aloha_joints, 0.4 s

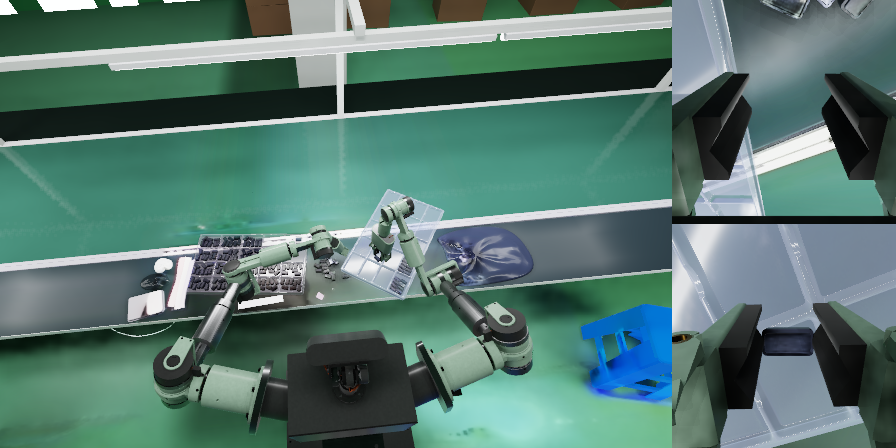R joints 150 -92 -90 -75 9 128 77, 514 -196 73, 8 -1 -100, -82 -58 -6, 25. L joints 15 94 -24 -67 -53 80 134, 561 -25 72, 29 -21 -93, 57 82 -1, 37. Camera -186 23 1361, 56 -3 -83, -10 -100 -3
[0.270, 1.648, -0.419, -1.171, -0.919, 1.396, 2.346, 0.49, 2.617, -1.604, -1.573, -1.310, 0.164, 2.228, 1.350, 0.34]

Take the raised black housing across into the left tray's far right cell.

[0.090, 1.808, -0.224, -1.057, -1.189, 1.250, 2.560, 0.52, 2.617, -1.604, -1.573, -1.310, 0.164, 2.228, 1.350, 0.27]
